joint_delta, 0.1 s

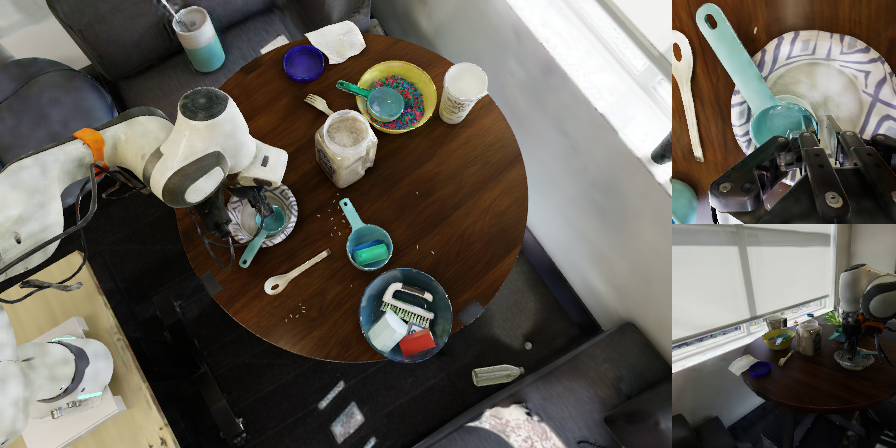R joints -11 3 18 -121 -13 122 14, 548 35 35, 0 -16 -99, -2 99 -16, 16. Camera 504 -317 968, 16 25 -96, 84 -54 0

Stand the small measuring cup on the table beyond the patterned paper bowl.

R500501501502498499502484
